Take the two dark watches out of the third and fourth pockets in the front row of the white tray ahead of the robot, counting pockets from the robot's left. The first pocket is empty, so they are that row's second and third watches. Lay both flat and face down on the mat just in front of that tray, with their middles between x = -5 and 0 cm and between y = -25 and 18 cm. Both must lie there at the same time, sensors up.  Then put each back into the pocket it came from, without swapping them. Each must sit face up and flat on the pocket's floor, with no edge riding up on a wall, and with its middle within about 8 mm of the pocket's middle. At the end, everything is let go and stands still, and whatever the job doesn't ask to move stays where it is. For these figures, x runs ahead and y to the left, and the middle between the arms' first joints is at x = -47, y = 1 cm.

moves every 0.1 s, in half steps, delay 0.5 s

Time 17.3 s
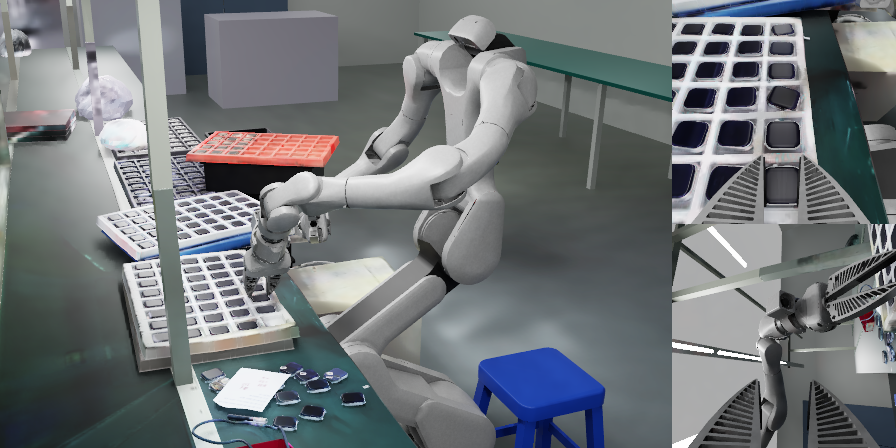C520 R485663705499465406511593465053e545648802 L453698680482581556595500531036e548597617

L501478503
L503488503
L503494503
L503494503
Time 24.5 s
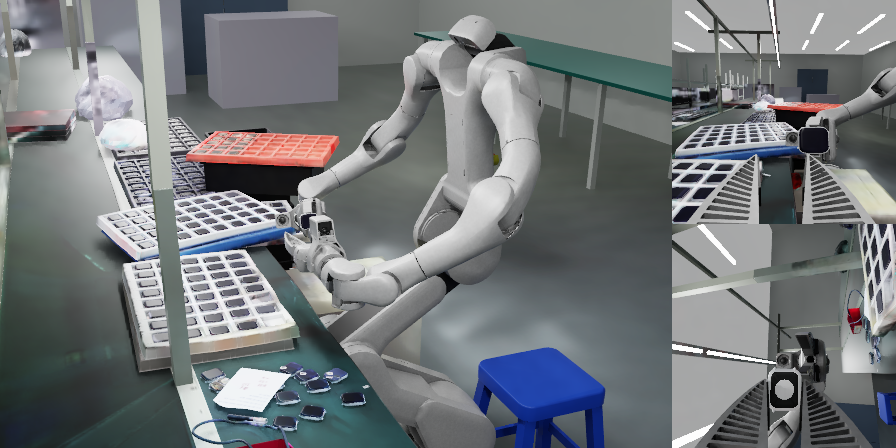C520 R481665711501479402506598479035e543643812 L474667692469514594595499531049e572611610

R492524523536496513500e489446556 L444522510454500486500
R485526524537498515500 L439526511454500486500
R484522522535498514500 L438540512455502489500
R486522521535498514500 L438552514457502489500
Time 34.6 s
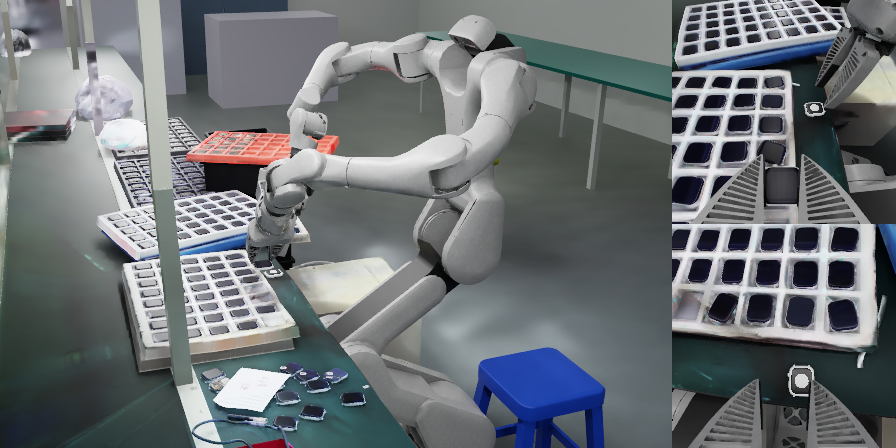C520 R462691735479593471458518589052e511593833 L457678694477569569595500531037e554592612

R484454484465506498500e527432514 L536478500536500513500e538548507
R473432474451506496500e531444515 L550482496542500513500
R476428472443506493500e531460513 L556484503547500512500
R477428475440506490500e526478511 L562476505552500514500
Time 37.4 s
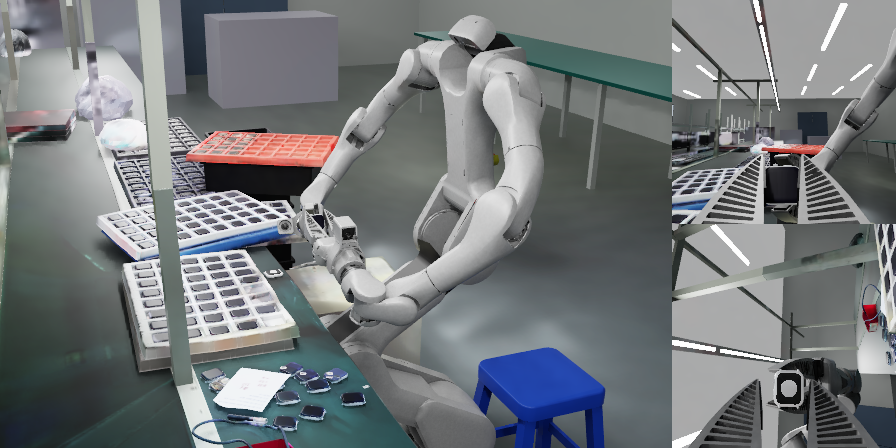C520 R485663705500464407511593464052e532636817 L488655700469477592595500532036e576622616

hold
hold
R506496487
R512490472
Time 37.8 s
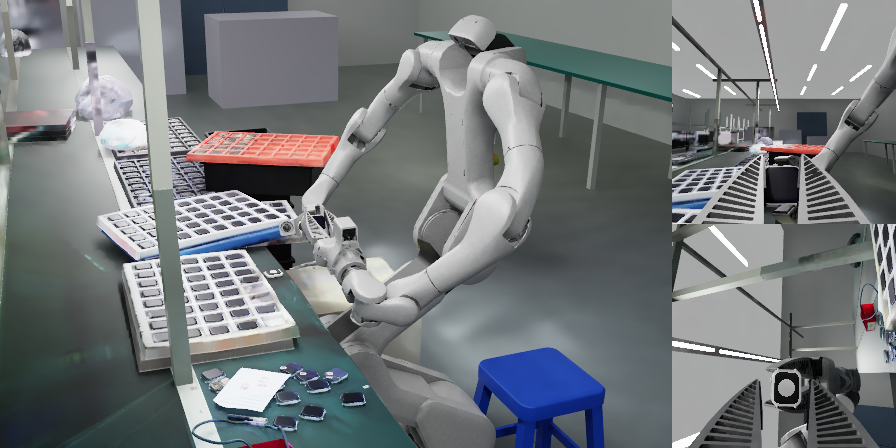C520 R485663705499464407511593464052e533636817 L488655700469477592595500532036e576622616

R510484472
R503486478
R500492489e509508493
R499494497e509508493
R508504501
R504504499
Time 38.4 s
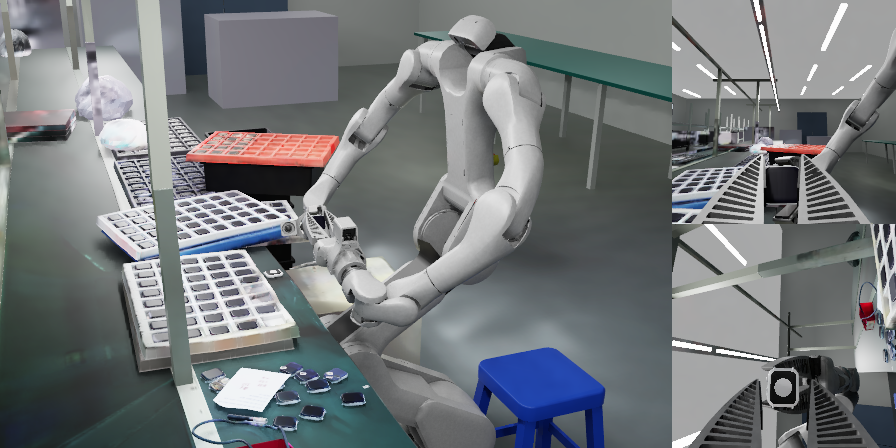C520 R487662701500465406510593465052e533636818 L488655700469477592595500532036e576622616

hold
hold
R500498500499500497478
R500498500498500499478
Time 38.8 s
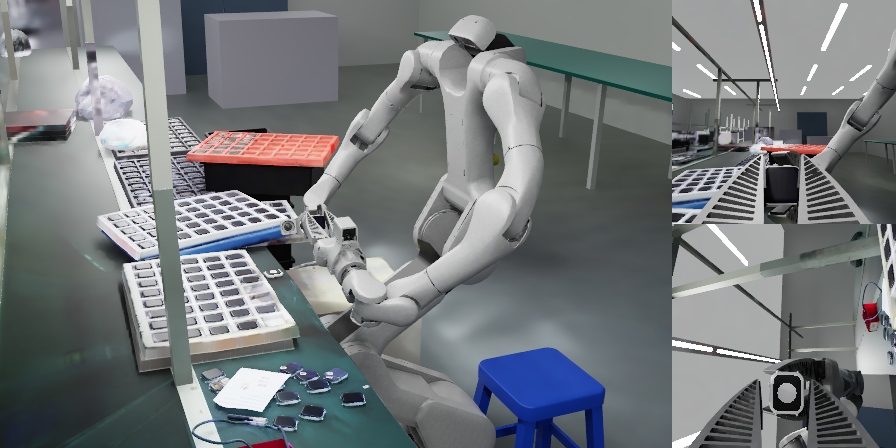C520 R487661700499464407510593464052e534637817 L488655700469477592595500532036e576622616

R499498502498500499489
R499500502
hold
hold
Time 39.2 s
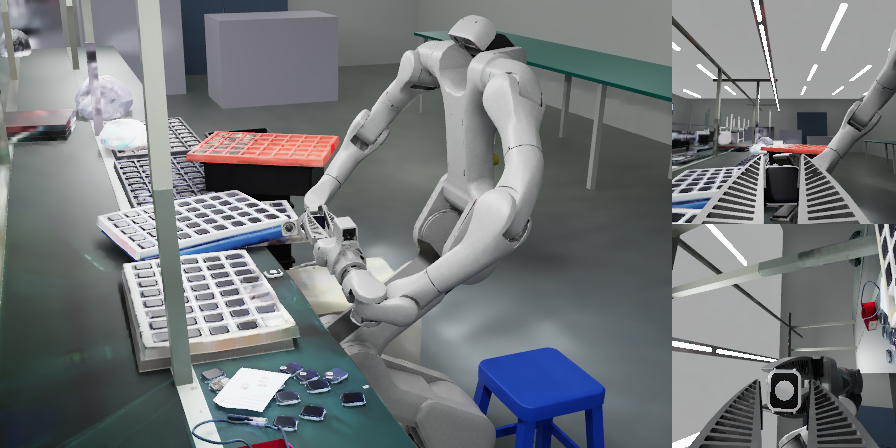C520 R487661700499464407511593464041e535637817 L488655700469477592595500532036e576622616

R500498500500500500506
hold
hold
hold
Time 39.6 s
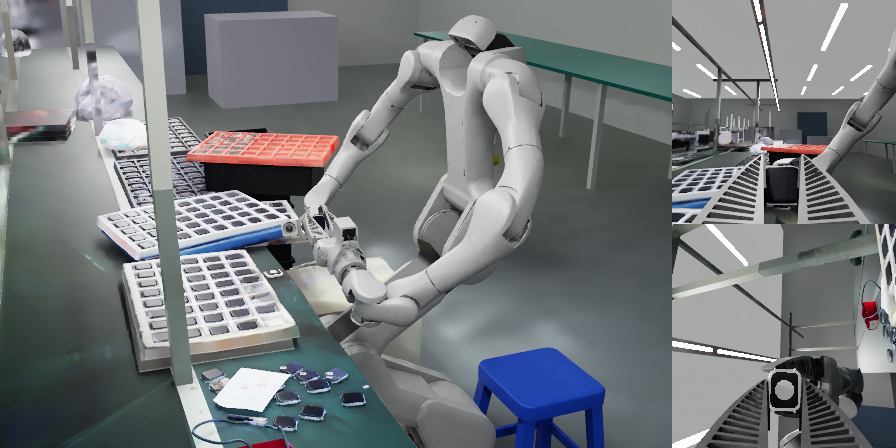C520 R487661700499464407511593464035e535638817 L488655700469477592595500532036e576622616

L500500500500500500515
L500500500500500500515
L500500500500500500509
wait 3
L507500481
L513502462
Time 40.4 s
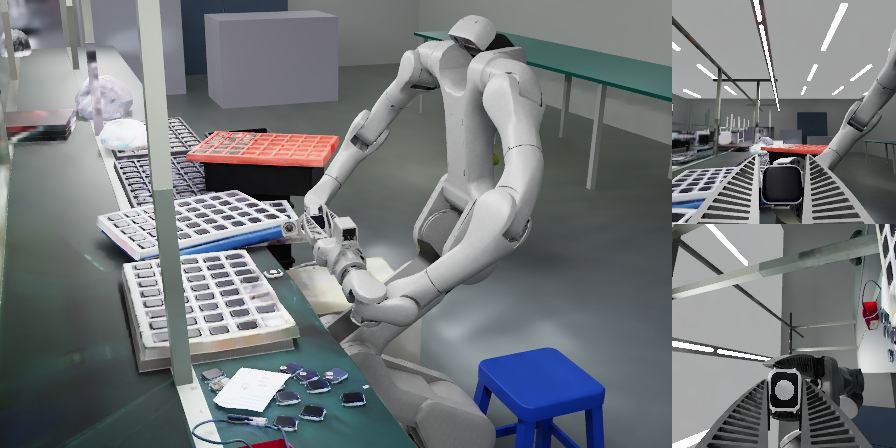C520 R487661700499464407511593464035e535638817 L488655700469477592595500532049e576622616

R492502518 L516514453483500494500
R486504535 L518524455468500489500
R475518548517498506500 L511526474468500489500
R470528551534498512500 L502526494474500491500
R465530545546498520500e497440569 L502518505487502495500
R470532536552498522500e500434568 L501506503
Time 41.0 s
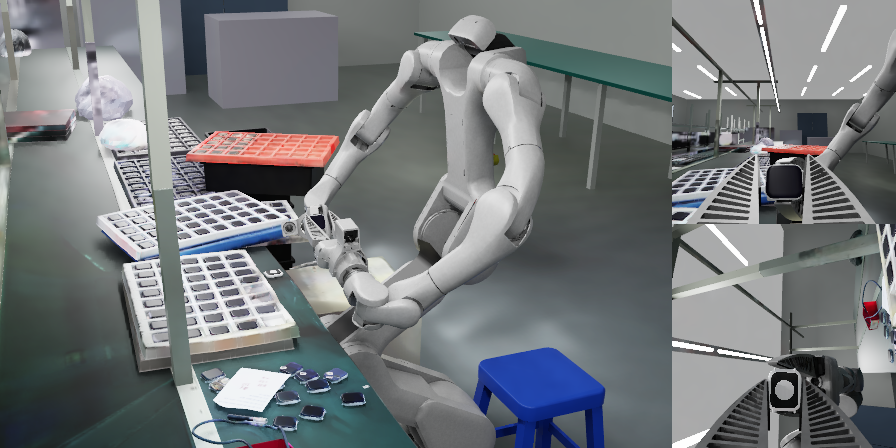C520 R487661701499463407511592463035e534636818 L489656694469480593595500532049e578619614

R486542529553498518500 L503504503
R489540526553498518500 L502502505
R484532522550498520500 L505502504
R483530519548498519500 L505502504e492492497
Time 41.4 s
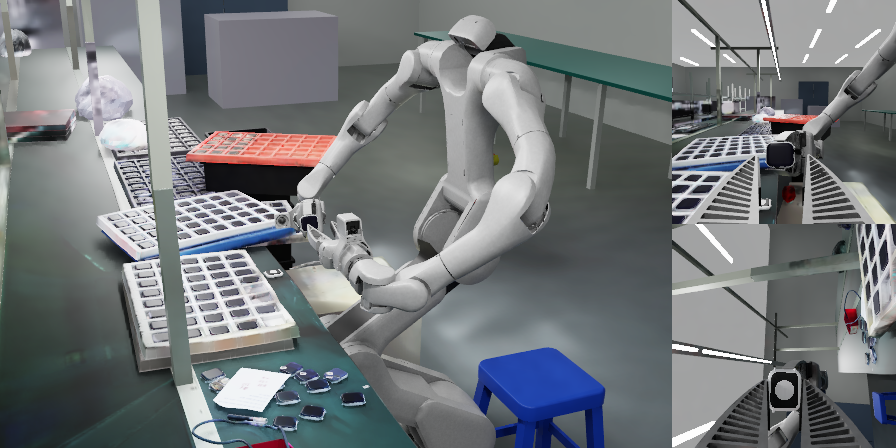C520 R480664709502482402503598482035e532629825 L490660691468498595595500532049e582610607

R483528517547498518500e496450524 L503504503e491490497
R480524514546498520500e497462516 L493492495
R497534514543496515500 L495498496
R500532513540496514500
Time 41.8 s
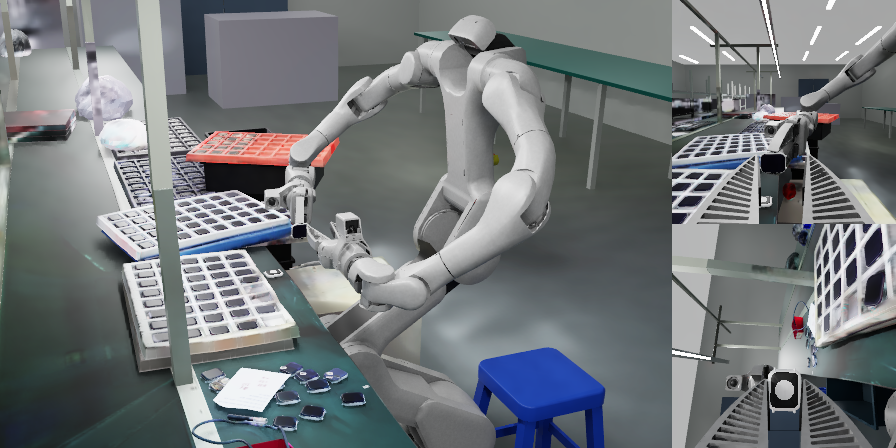C520 R476672714503518402490598518035e531616836 L490660691468498595595500532049e582609607

R488520509537498515500
R483516507536498517500
R482514504535498516500e490530482
R483510500531498515500e490548473
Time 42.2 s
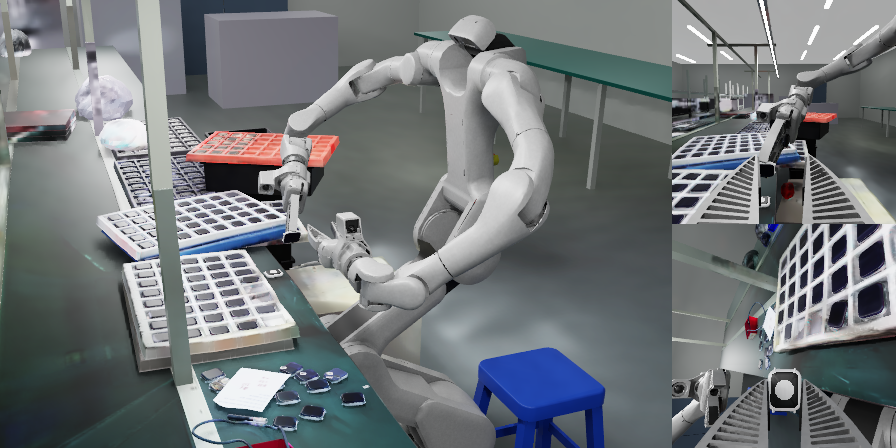C520 R472678717499549413478585548035e530607840 L490660691469498595595500531049e581609607

R501522498528498510500
R499520497528498512500
R489514496529498514500
R485512495529498514500e472544454
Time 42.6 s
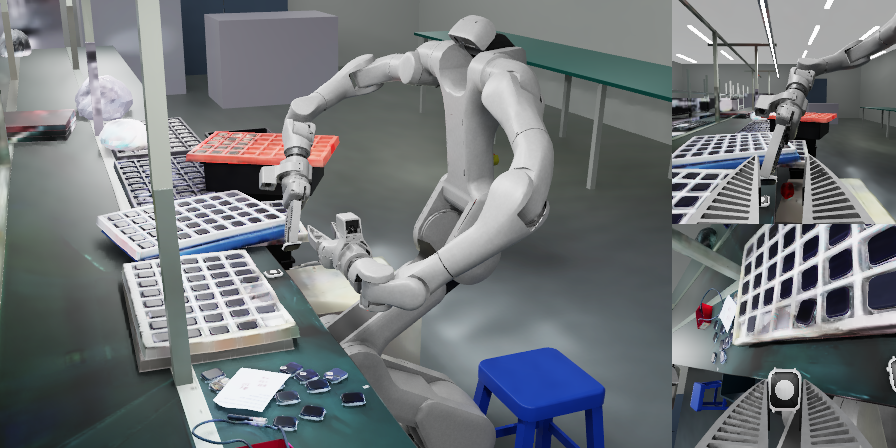C520 R468682720493570429468566569035e527606839 L491660691469498595595500531049e580609607

R484508492527498514500e468538451 Le492490497
R488514492527498514500 Le492490497
R484516492531498515500 L496494499
R481518493532498518500 L500498500
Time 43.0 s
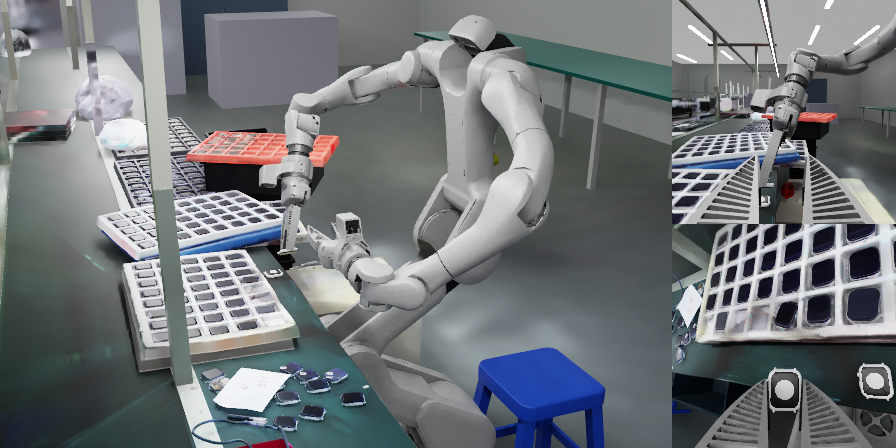C520 R467688722487585449463543582035e523615832 L491661691469498595595500531049e580608607

R451510502536500525500e369350463 L505506504
R433512509541502529500e348320426 L505504504
R434520513533502526500e374350429
R429528522527502526500e403376439
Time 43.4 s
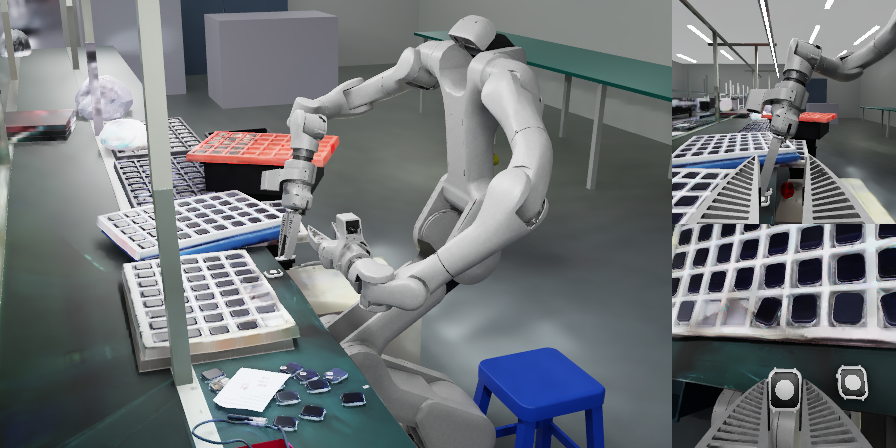C520 R470695722484592465459526588035e516617825 L490660691468498595595501532049e579608607

R424514529521504524500e434404458
R428492517512502521500e461438474
R448474490500500513500
R482488492
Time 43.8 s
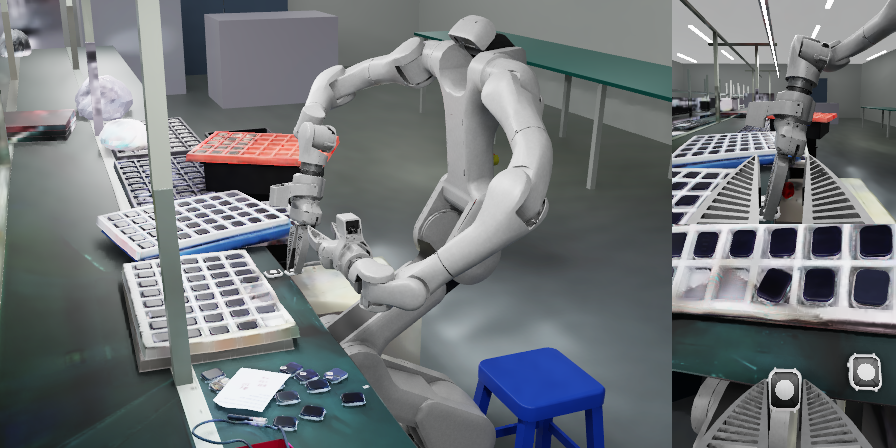C520 R473702720481596479457511589035e502604818 L491661691469498595595500531049e579608607

R492498499
R494498500
R494498500
R496500501
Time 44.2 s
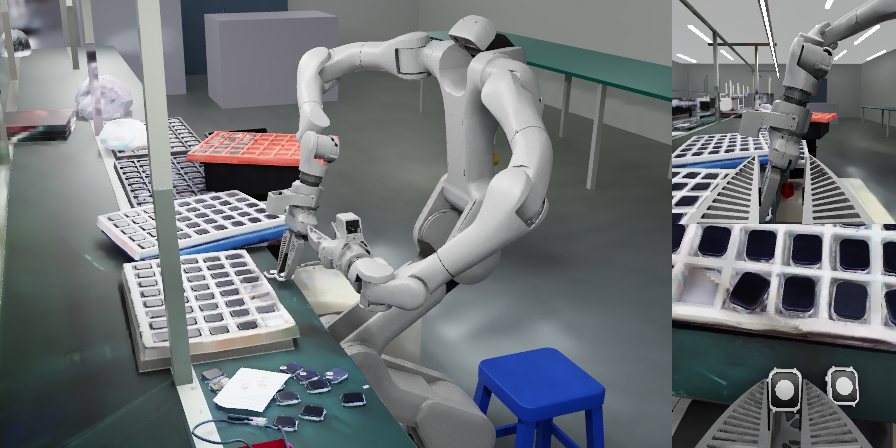C520 R464703723472595486457500590035e495594814 L491661691469498595595500531049e579608607

hold
hold
hold
hold
